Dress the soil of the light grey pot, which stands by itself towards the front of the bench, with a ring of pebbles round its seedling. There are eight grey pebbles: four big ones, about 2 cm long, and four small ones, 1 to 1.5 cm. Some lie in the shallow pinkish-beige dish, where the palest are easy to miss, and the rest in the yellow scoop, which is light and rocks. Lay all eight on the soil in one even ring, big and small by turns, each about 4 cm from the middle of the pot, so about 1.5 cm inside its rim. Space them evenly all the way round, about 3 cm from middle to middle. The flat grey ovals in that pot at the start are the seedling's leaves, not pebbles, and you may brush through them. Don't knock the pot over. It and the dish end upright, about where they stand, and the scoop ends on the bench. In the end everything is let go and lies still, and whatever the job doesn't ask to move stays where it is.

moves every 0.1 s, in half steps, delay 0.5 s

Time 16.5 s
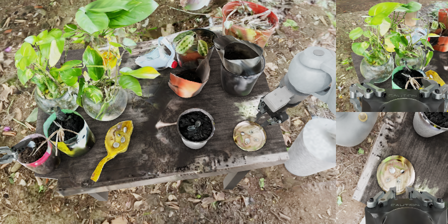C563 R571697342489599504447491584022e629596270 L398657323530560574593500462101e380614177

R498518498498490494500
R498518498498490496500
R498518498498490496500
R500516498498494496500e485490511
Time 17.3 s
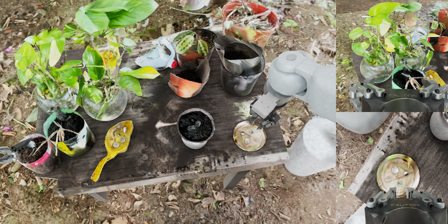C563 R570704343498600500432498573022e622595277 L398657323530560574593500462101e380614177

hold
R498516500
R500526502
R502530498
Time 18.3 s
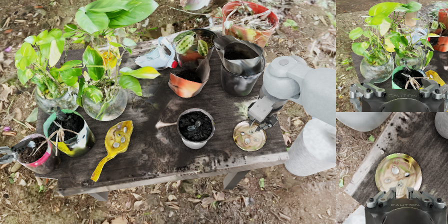C563 R570710343499600500431499572022e619595280 L398657323530560574593500462101e380614177

R500512498
R500506498
hold
hold
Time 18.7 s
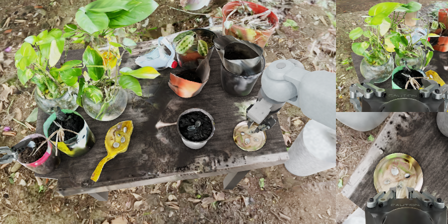C563 R570713343499600500431499572022e619597280 L398657323530560574593500462101e380614177

hold
hold
hold
R500500500502500500479
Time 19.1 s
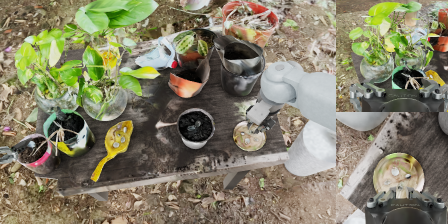C563 R570715343499600500431500572022e618598281 L398657323530560574593500462101e380614177

R500500500502500500479
R500500498500500500489
R502498500500500500494
R502498500500500500494
R500500500500500500494
R500478500
R500456500
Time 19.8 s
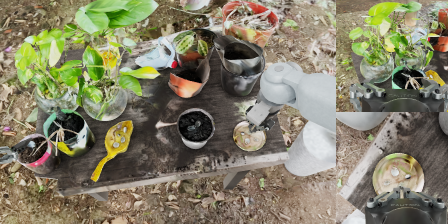C563 R569715343499600500430499572007e618598280 L398657323530560574593500462101e380614177

R490418503
R478394505
R451392512
R433406511
R423438508e457452526
R425462508e450456530
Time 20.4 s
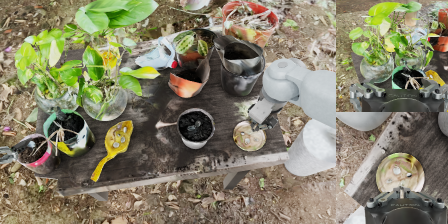C563 R570709342500600499431500572007e619595280 L398657323530560574593500462101e380614177

R436476507
R460484506
R454490508
R437494509e449478525
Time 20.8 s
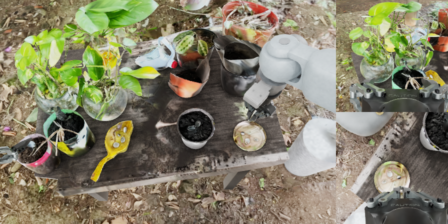C563 R560690343499600500431500572007e617587280 L398657323530560574593500462101e380614177

R420494506e436474531
R458494508
R466504508
R460510508
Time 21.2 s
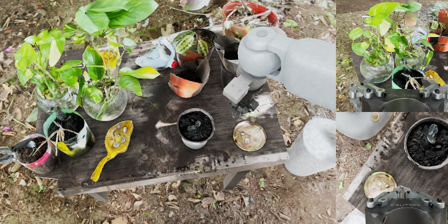C563 R549686344499600500431500572007e609581285 L398657323530560574593500462101e380614177

R452512502
R462510504e463490514
R470508504e465488510
R484504505
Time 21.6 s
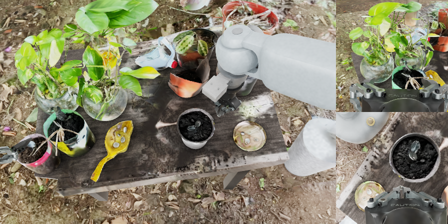C563 R537685345499600500430499572007e600579290 L398657323530560574593500462101e380614177

R492506504
R496512502
R498516500
R498518500
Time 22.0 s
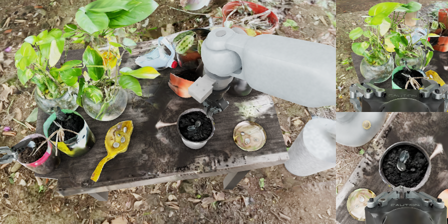C563 R529688346499600500431499572007e594579293 L398657323530560574593500462101e380614177

R500516502
R500514502
R498508502
Re492492502
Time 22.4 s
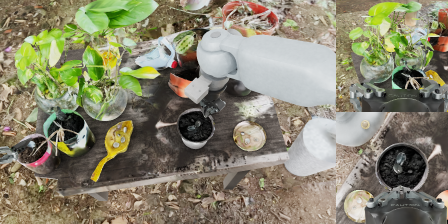C563 R527689346499600500430499572007e591579294 L398657323530560574593500462101e380614177

Re492492500
hold
hold
hold
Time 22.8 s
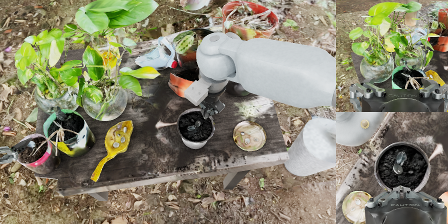C563 R527692346499600500431499572007e591580294 L398657323530560574593500462101e380614177

R498498500500498500516
R500498500500500500516
R500500500500500500512
R500500500
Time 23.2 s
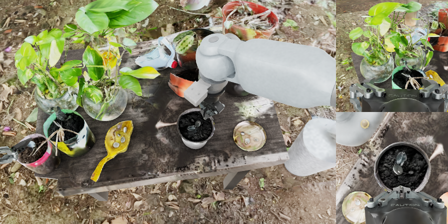C563 R527692346499600500431499572007e590579294 L398657323530560574593500462101e380614177

hold
hold
hold
R500484500
R500468500
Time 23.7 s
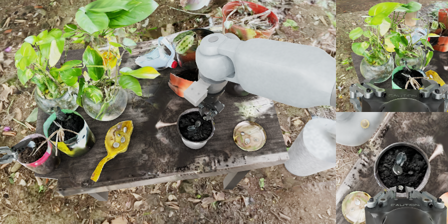C563 R527692346499600500430499572021e590579294 L398657323530560574593500462101e380614177

R528464497
R554470493
R552480493
R553494491
R563504487e537486474
R565508489e535486476
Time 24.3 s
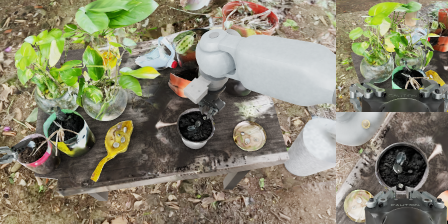C563 R528688346499600500430500572021e591577293 L398657323530560574593500462101e380614177

R559514489
R563522489
R559524489
R547536490
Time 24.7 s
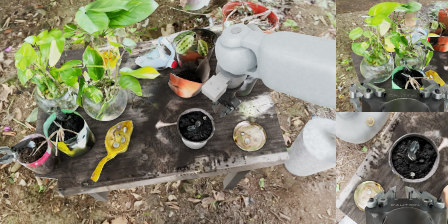C563 R539685345499600500430499571021e599574289 L398657323530560574593500462101e380614177

R539548490
R539550486
R522530491
R508526494
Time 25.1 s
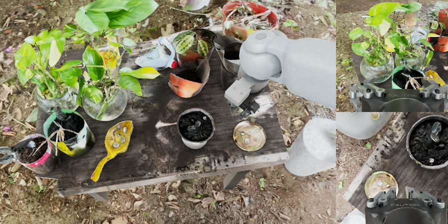C563 R552688343499600500430499572021e606574284 L398657323530560574593500462101e380614177

R504530498
R508532496
R506526498
R504522498
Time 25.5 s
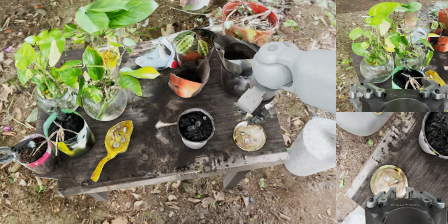C563 R560696342499600500430499572021e610577282 L398657323530560574593500462101e380614177

R504518498
R504518498
R502518498
R502518496
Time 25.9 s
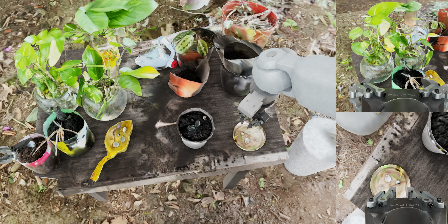C563 R561701342499600500430499572021e611579283 L398657323530560574593500462101e380614177

R502512498
R502506500
hold
hold
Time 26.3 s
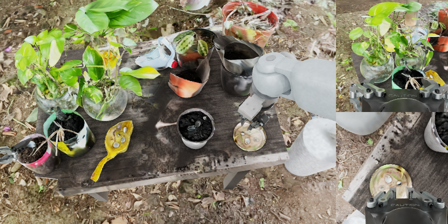C563 R562704342499600500430499572021e611581284 L398657323530560574593500462101e380614177

hold
hold
hold
hold
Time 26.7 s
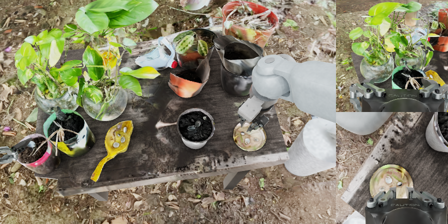C563 R562706342499600500430499572021e610582284 L398657323530560574593500462101e380614177

hold
R500514500
R500526500
R502526496
R502520498
R502516500
R502516500
R502516498
R502516498
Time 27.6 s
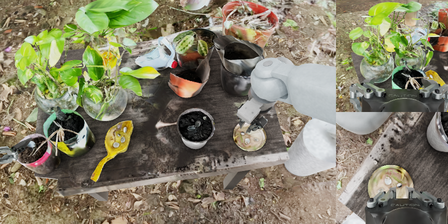C563 R562709342499600500430499571021e610584285 L398657323530560574593500462101e380614177

R502514500
R502508500
hold
hold
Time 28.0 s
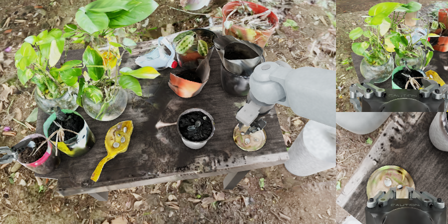C563 R562713342499600500430499571021e609585286 L398657323530560574593500462101e380614177

hold
R502500500500502498479
R502500500500500498479
R500500500500500500488
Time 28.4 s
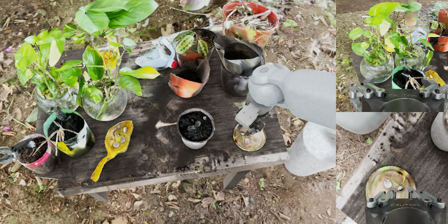C563 R562715341499600500430499571021e609587286 L398657323530560574593500462101e380614177

R500500500500500500493
R500498500500500500493
R500498500500500500493
R500478500
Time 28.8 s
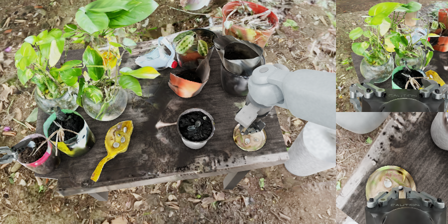C563 R562715342499600500430500572010e609586286 L398657323530560574593500462101e380614177

R500456500
R492422502
R482398499
R458396498
R442406493
R432436491
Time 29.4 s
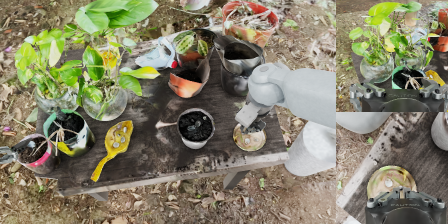C563 R562713341500600500430500572008e609585286 L398657323530560574593500462101e380614177

R430460491
R433472487
R429480486
R426488488
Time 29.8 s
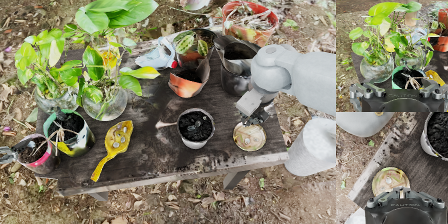C563 R558694340500600499431500572008e610576283 L398657323530560574593500462101e380614177

R427494486
R427498484
R427500484
R427500486
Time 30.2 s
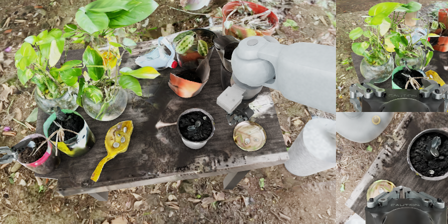C563 R544686338500600500431500572008e604572285 L398657323530560574593500462101e380614177

R456498494
R464504496
R460510496
R454512492
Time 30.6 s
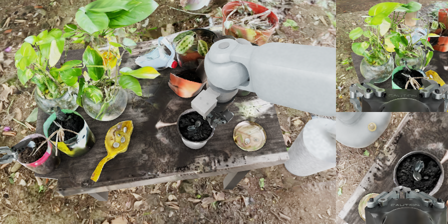C563 R530685335500600500430500572008e596571289 L398657323530560574593500462101e380614177

R464510494
R472508495
R478504497
R488508499
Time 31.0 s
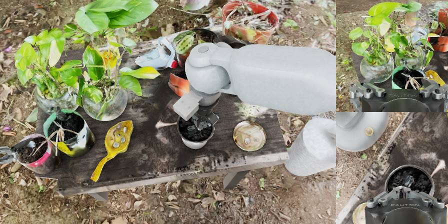C563 R520686333500600500430500572008e589572292 L398657323530560574593500462101e380614177

R496512502e504520506
R498514500e508524506
R498514500
R498512502
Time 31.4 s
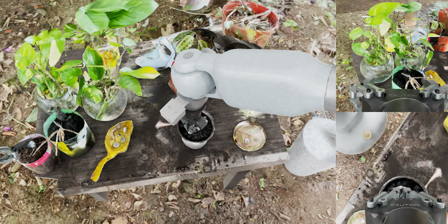C563 R514688332500600500430500571008e585573294 L398657323530560574593500462101e380614177

R498510502
R500506502
hold
hold
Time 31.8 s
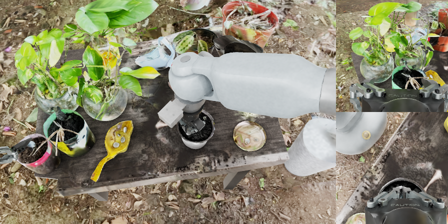C563 R513690332500600500430500571008e584576295 L398657323530560574593500462101e380614177

hold
R500500502500502500518
R500500500500502500518
R500500500500500500514
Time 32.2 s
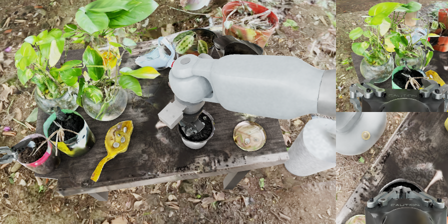C563 R512692332499600500430500571008e584577296 L398657323530560574593500462101e380614177

hold
hold
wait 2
R500484498
R500468498
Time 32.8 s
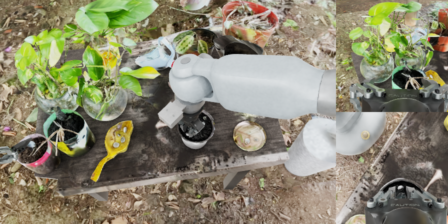C563 R513692332500600500431500572024e585577296 L398657323530560574593500462101e380614177

R526464503502496500500
R554468505502492500500
R562478503500494500500
R562488503500494500500
R570496503500492500500
R574498502500494500500
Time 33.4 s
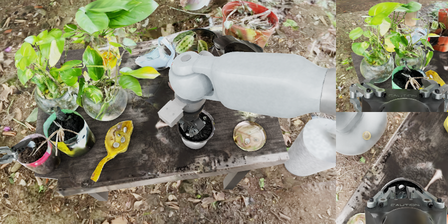C563 R514689332500600500430500571025e586576295 L398657323530560574593500462101e380614177

R572498502500494500500
R572500502500492500500
R572500504500492498500
R570508503500494498500
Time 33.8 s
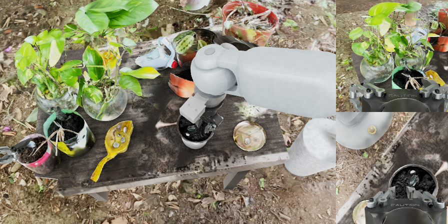C563 R526685333499600500426499567025e595573290 L398657323530560574593500462101e380614177

R570514503500494500500
R570518501500494500500
R562530501500492500500
R552542501500492500500
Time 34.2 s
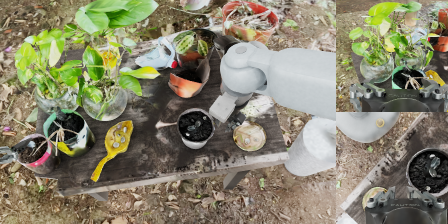C563 R541685333499600500422500563025e606573284 L398657323530560574593500462101e380614177

R546546498500494500500
R532528500
R518526501
R510532502500496500500
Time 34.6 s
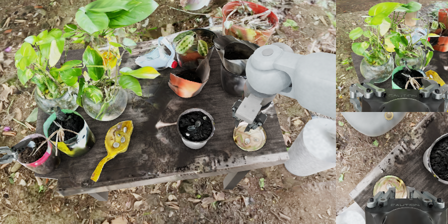C563 R555689334500600500419500558025e613574279 L398657323530560574593500462101e380614177

R510534499
R508526500
R504520502500498500500
R504516502
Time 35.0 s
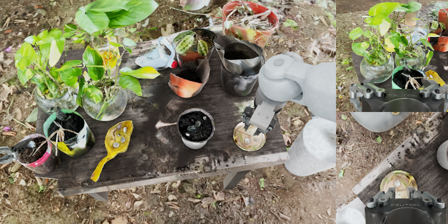C563 R562696334499600500416499555025e617578278 L398657323530560574593500462101e380614177

R504514502
R506514502500498500500
R504516500
R504514500
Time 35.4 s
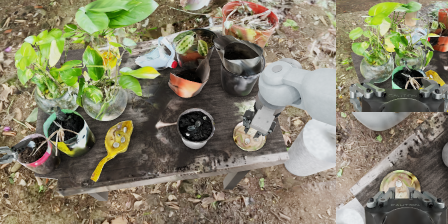C563 R564702334499600500415499553025e617580279 L398657323530560574593500462101e380614177

R504508500
R502502502
hold
hold
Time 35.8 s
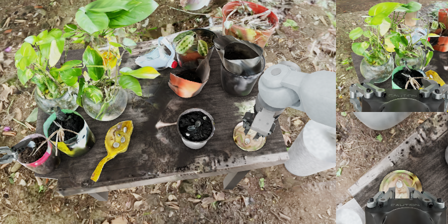C563 R564705334499600500415499552025e617582279 L398657323530560574593500462101e380614177

R502514502502498498500
R502524502
R502526498
R502520502
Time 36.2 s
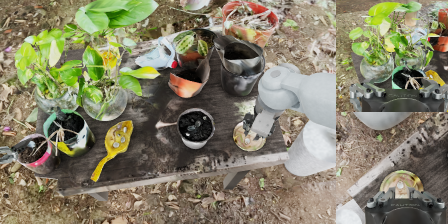C563 R565707334499600500415499552025e616583279 L398657323530560574593500462101e380614177

R502516502
R502516500
R502516500
R502514502
R502512502
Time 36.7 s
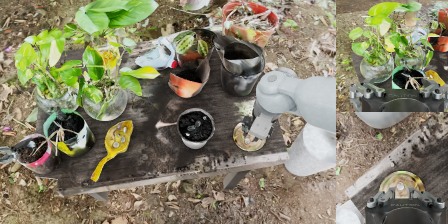C563 R565711334499600500414499551025e616584281 L398657323530560574593500462101e380614177

R502506502
hold
hold
hold
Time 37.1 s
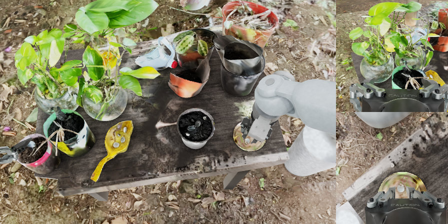C563 R565714334499600500414499551025e615586281 L398657323530560574593500462101e380614177

R500500502500500500475
R500500502500500500475
R500500500500500500486
R500500498500500500490
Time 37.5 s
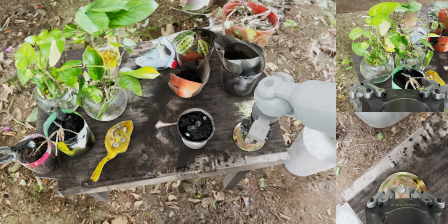C563 R565715334500600500414500551025e615586282 L398657323530560574593500462101e380614177

R500500498500500500490
R500500498500500500490
R500478500
R500456500
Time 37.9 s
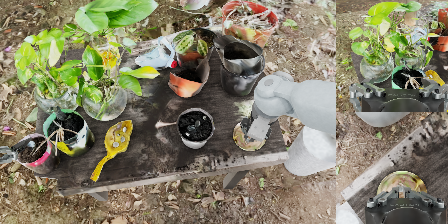C563 R565715334500600500414500551011e615586282 L398657323530560574593500462101e380614177

R492424504500514502490
R484404503500528502490
R465402512504532500490
R449410511502530500490
R435434511502524502490
R433454515502522502490
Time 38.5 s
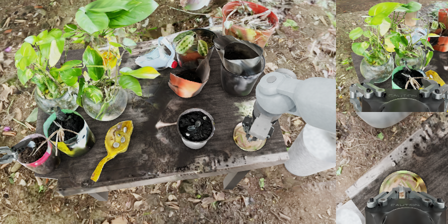C563 R565709334500600499415501553011e615583281 L398657323530560574593500462101e380614177

R441468509500520500490
R439476515502520500490
R431484515502522500490
R433490513500520500490
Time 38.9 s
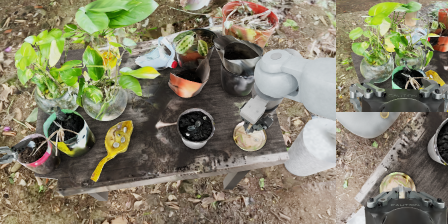C563 R558692335500600500430500571011e614576279 L398657323530560574593500462101e380614177

R443502509500518500490
R455510510502518502490
R460512506500514502490
R468508504500512500490e469498514
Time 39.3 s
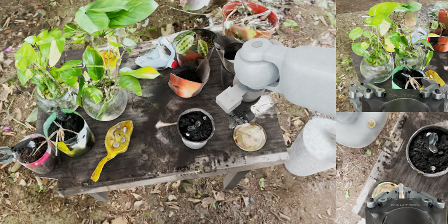C563 R545686337500600500443500582011e607574284 L398657323530560574593500462101e380614177

R472504507500508500490e471492511
R488502505
R498506506
R500512502
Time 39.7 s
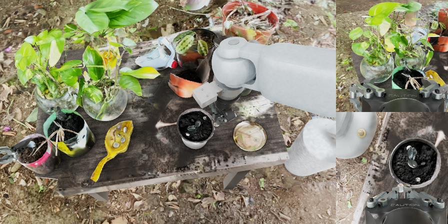C563 R534687338500600500454500589011e600575289 L398657323530560574593500462101e380614177

R500516500
R500514500
R500514502e490492501
R500512502e488488501
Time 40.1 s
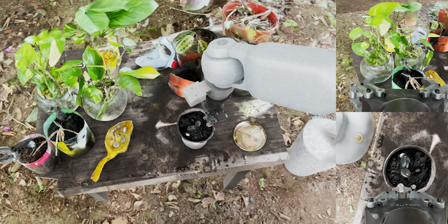C563 R530688339500600500458500591011e595575291 L398657323530560574593500462101e380614177

R502504502
hold
hold
hold
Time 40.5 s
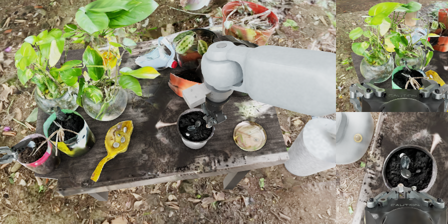C563 R530691339500600500459500591011e595576291 L398657323530560574593500462101e380614177

hold
hold
R502500502502502500514
R502500502500502500513
R502500500500500500510
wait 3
